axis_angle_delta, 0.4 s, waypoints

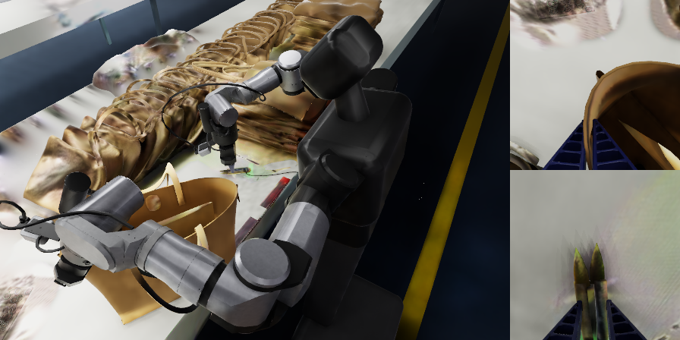R 408 -36 22, 0 0 -100, 58 -81 0, 23. L 389 569 267, 54 17 -82, 30 -96 0, 8. Camera -115 662 919, 36 -59 -72, -86 -51 -1

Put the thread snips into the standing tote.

right position: 1.8 1.3 -0.7; rotation: 0.08 -0.20 -0.98 1.6; gripper: 3.8
left rotation: -0.89 -0.19 -0.42 0.1; gripper: 0.0
